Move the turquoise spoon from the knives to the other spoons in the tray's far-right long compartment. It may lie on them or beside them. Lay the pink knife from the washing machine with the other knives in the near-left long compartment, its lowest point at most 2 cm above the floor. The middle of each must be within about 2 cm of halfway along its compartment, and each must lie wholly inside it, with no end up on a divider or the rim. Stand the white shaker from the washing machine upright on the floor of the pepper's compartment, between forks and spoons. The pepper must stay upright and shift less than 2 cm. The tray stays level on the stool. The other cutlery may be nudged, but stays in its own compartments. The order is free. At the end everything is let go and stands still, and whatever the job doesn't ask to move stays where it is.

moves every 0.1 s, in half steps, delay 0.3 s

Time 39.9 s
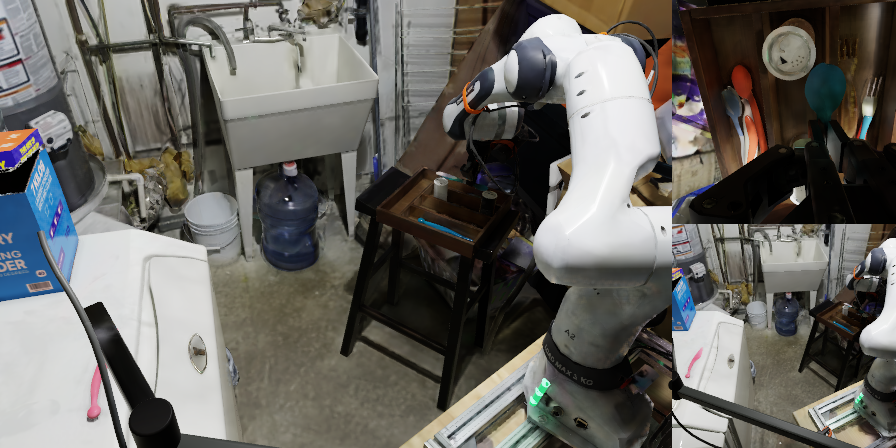C539 R601716570501599512437510423006e601590463

R551516553499490496494
R550538551499490496494
R550548551498490494494
R541566538499492496494
R532572526499494496494
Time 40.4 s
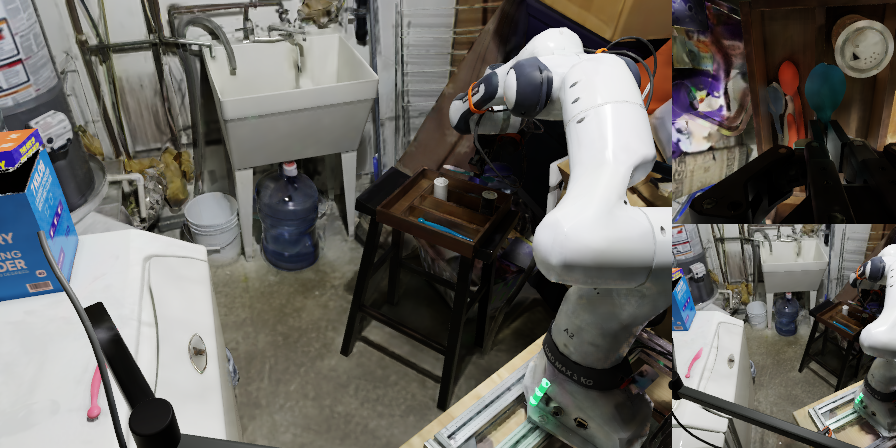C539 R608718581502599514440513421006e603601466

R523568515497494499494
R522550511497494499494
R521536509
R523524508
R522518506
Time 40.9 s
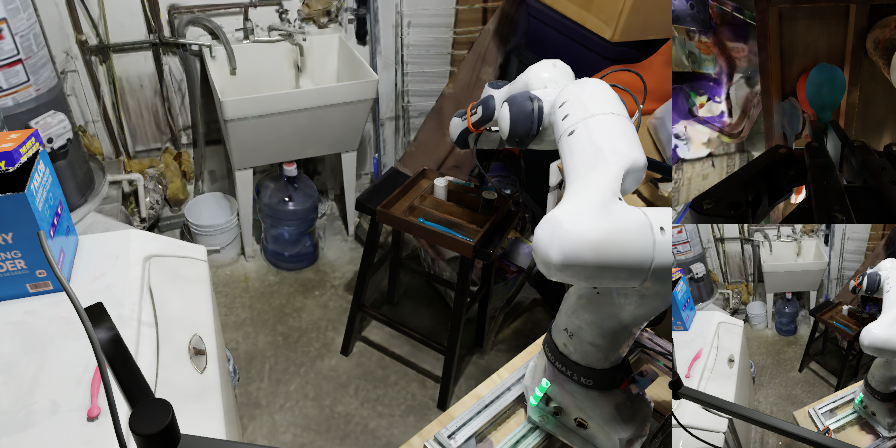C539 R611733584503599514441514420006e605616468

R523514504
R522510502
R524504501
R524502501
R523504499
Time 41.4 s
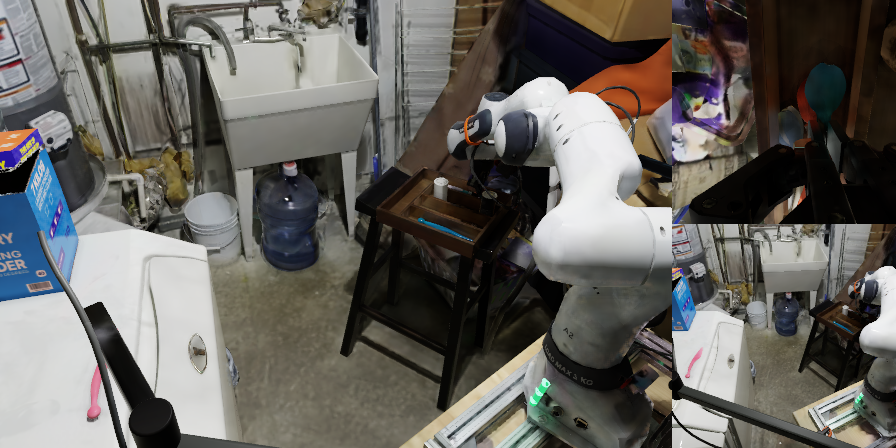C539 R610739585503599515441514420006e605624468

R523506499
R523502497
R525498499
R524498495
R524498495
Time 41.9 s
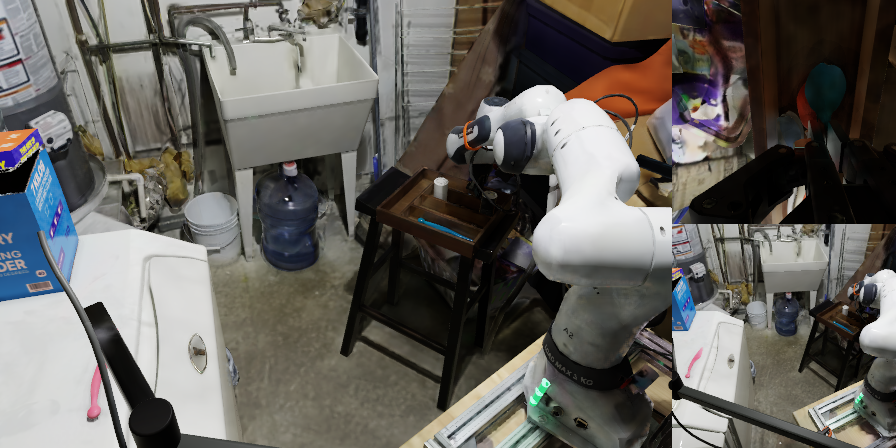C539 R610741586503599516442515420006e605627468

R523498493
R523498493496496500514
R521498494496498500514
R515498494497498499513
R504494500
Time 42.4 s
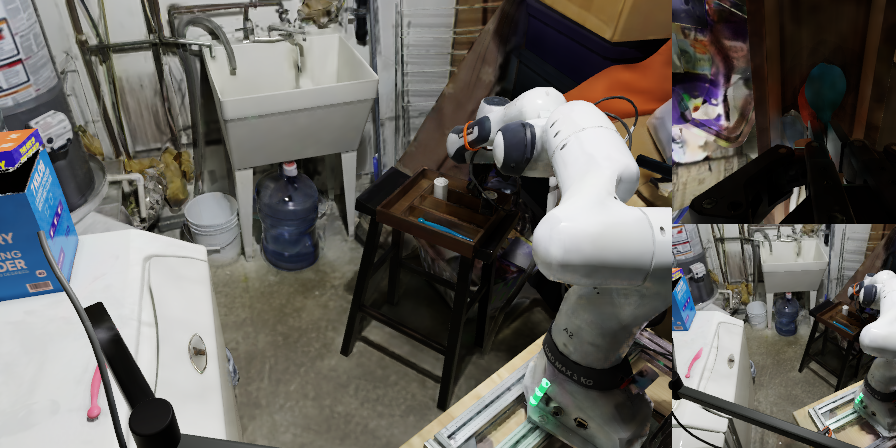C539 R612741586504599515442514420007e605628468

R494492502
R490492502
R494494500
R497496499
R500496500
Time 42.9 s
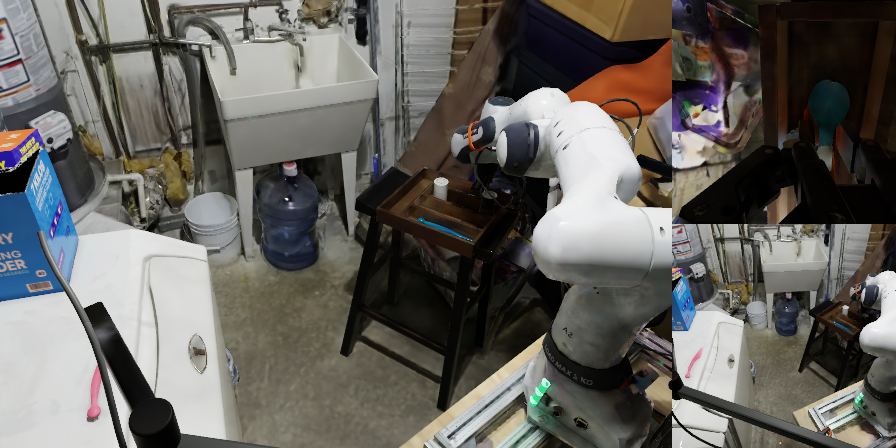C539 R614742586504599514443514419021e606629468

R500496500
R499496498
R499496498
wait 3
R503498497
R502500495
R502500495
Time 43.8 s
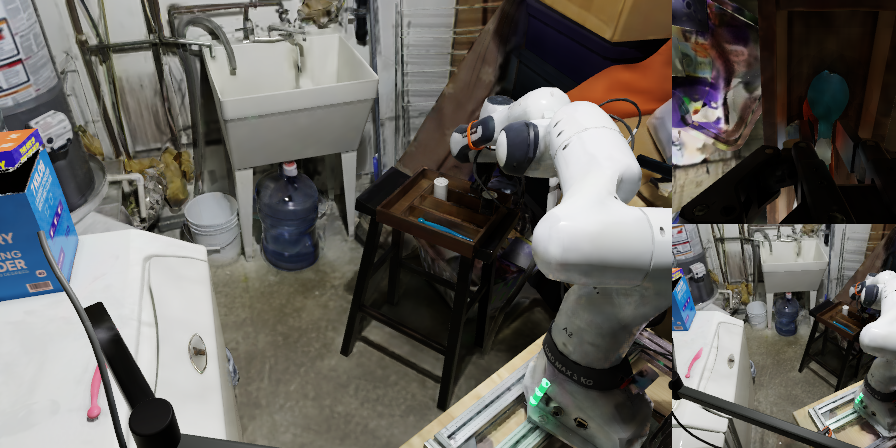C539 R613741586504599514443514419021e606629468

R502502495
R502500495
hold
hold
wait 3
R499482503
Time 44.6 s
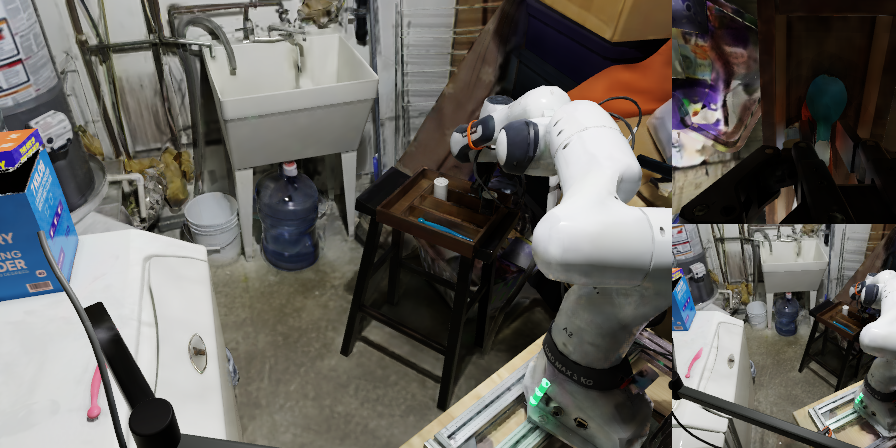C539 R613741585504599514443514419021e606628468

R499464503
R499432498
R500410494
R499394481
R497388467
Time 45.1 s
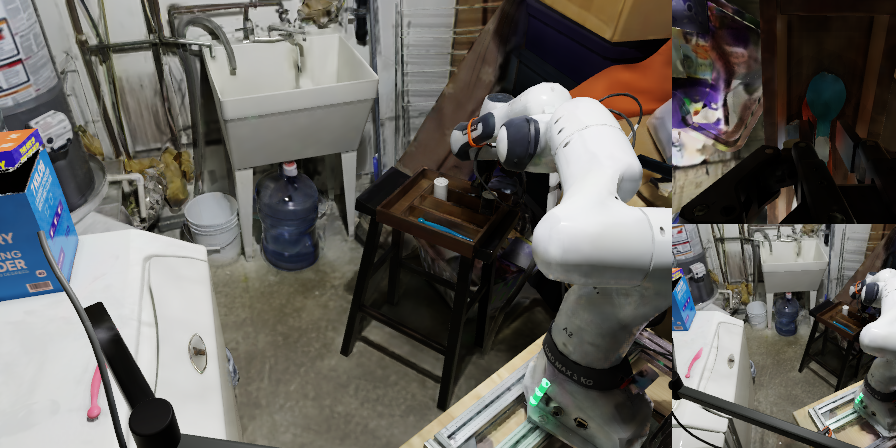C539 R613738586504599514443514419021e606622468

R497400460
R496414457
R494440464501500502532
R495460472503500501532
R494480485503500501529
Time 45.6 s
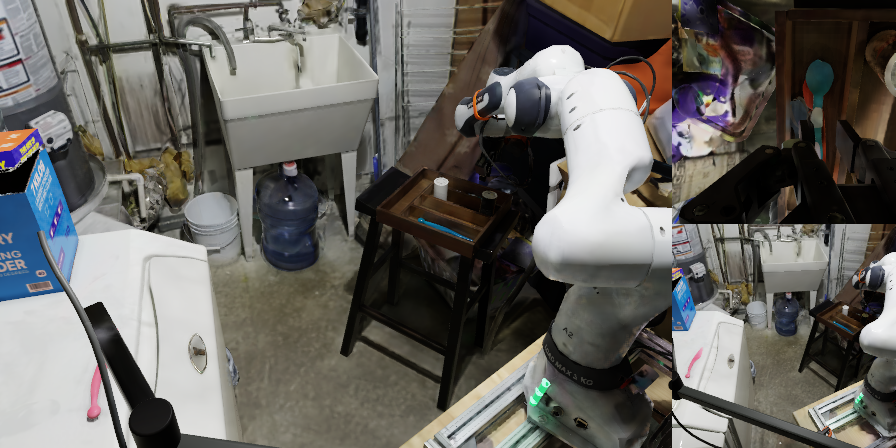C539 R614718583504599513443513419021e606605467

R494492496504500500520
R495500504504500500511
R496502510
R494500513
R495498515506500500500
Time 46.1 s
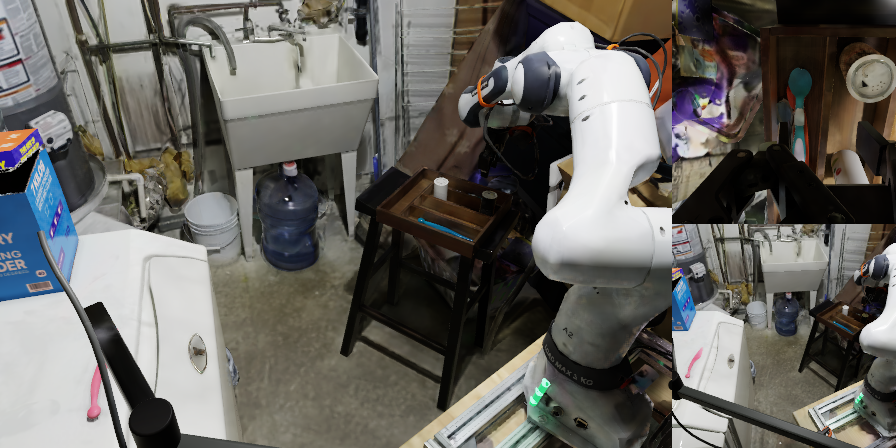C539 R614713578504599511443512419052e606595465

R494498513
R496500510
R498502505
R500502504
R501502504
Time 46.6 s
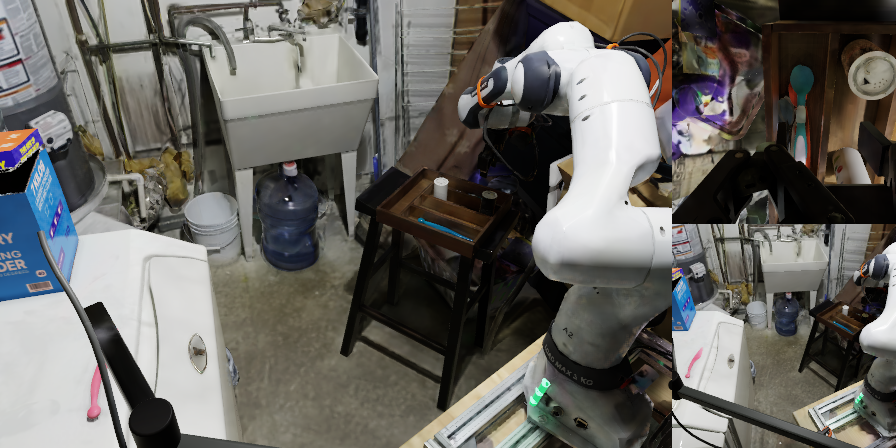C539 R613713579504599513443513419052e606595464

R501504502
R501504502
R501504502
R501502502
R501502502
R501502502
R501502502
R501502502
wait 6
R495500504e500502500
R483498505501502502500e494502500
R457494506e483500500
R428490507501506504500e472498500
R397486507501508504500e459496499
R370480504500510504500e449494497
R347474500500510504500e439490494
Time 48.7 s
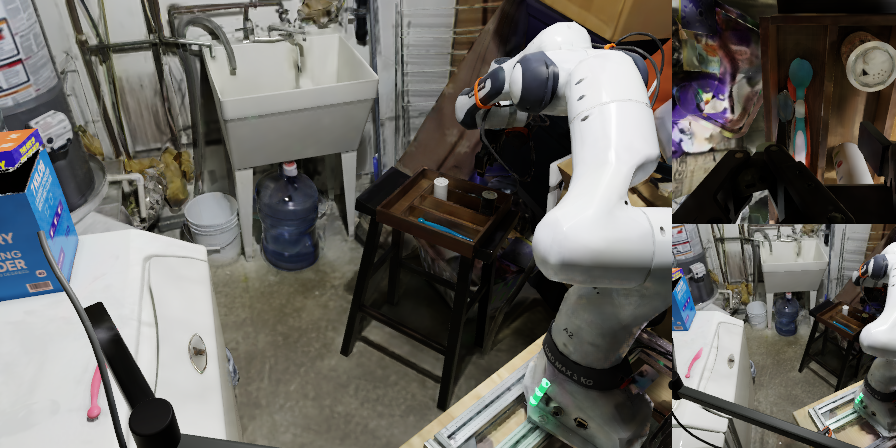C539 R609713579504599514442514420052e603595464

R328468491500512504500e431488489
R313464480498514505500e425484485
R297460467496516506500e418480479
R285454452495518504500e414476472
R274450435495520504500e409474465
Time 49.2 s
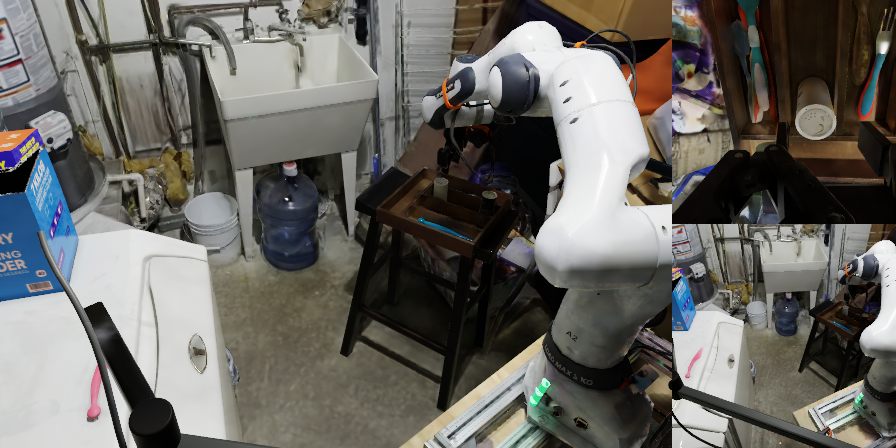C539 R578710580502599517436514424052e591594463

R265448419495520504500e406470458
R261446402493522505500e405470450
R258444383493522505500e404470443
R259444366493524505500e406470436
R261442348495524504500e407470429
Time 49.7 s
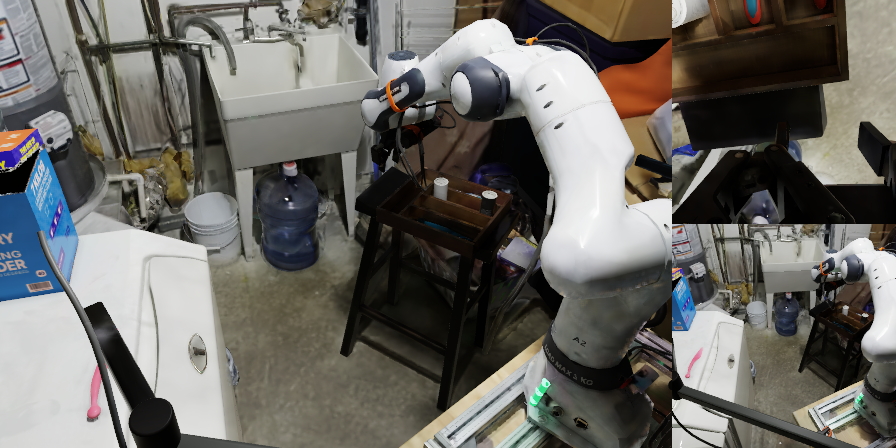C539 R530704570498599517427510432052e573592457

R267442330494526502500e411470421
R275442314494526502500e415470416
R286442299493526503500e421470409
R300442285493526503500e427470404
R315442274494526502500e435470401
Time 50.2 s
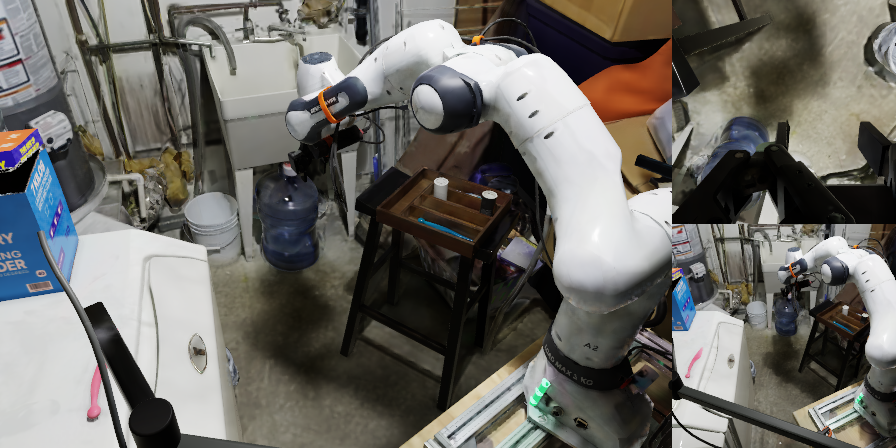C539 R478695541494598517417505444052e554589444

R331442264495526504500e442468398
R349442255494526502500e450468395
R369444251494526502500e458470394
R389444249494526502500e467470395
R407446251494524502500e475470398
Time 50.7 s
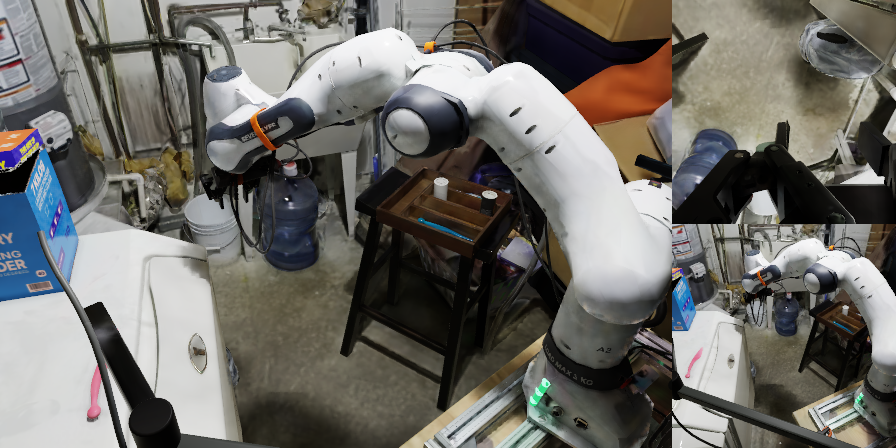C539 R435687495490598516410498457052e539586425

R427448256494524500500e482472402
R445450264494522500500e488474406
R460452275494522500500e494474410
R473454287496520500500e499476416
R485458301496520500500e504478423
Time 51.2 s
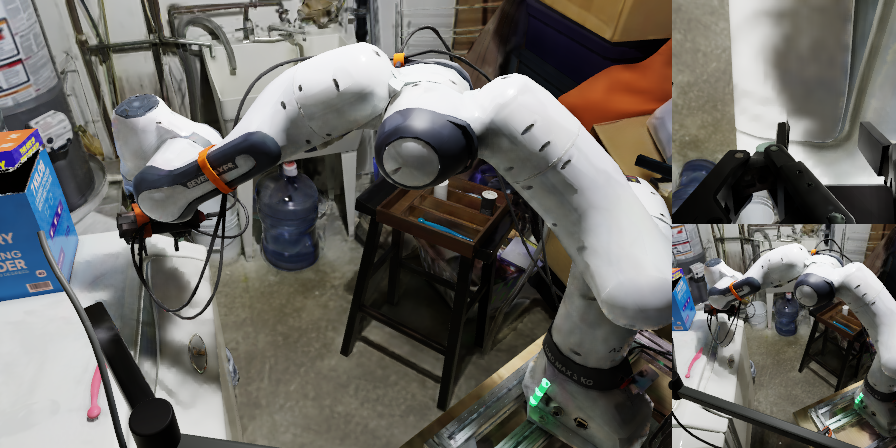C539 R411678444487598514405491471052e532583404

R497460318495518498500e507478431
R507464338495516498500e510480438
R511466360497514497500e511482446
R515470382497512497500e512482454
R519472406496510495500e512484465
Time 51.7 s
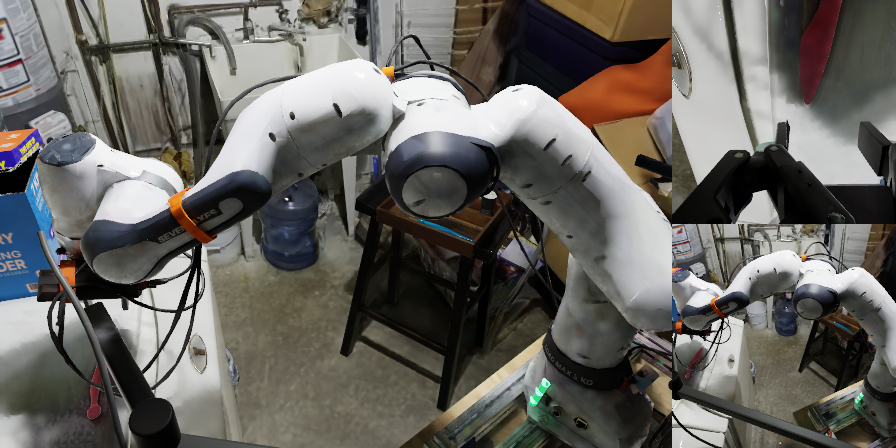C539 R404672402484598513403486482052e531581389

R523476433498508494500e511484474
R523480461498506494500e509486486
R521484483500504494500e509488494
R521488498500502494500
R521490504499502492500
